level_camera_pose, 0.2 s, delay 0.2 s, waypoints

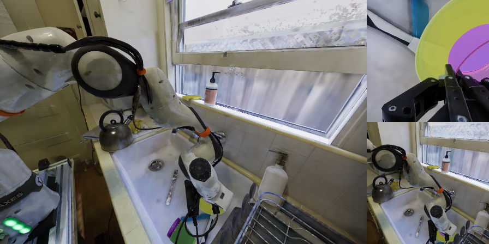R 163 610 327, 31 93 22, -9 -20 98, 4. Camera 499, 1 46 89, 100 -1 0
R541652332531593522491480598004

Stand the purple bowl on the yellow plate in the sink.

R540655329533593518490485598000
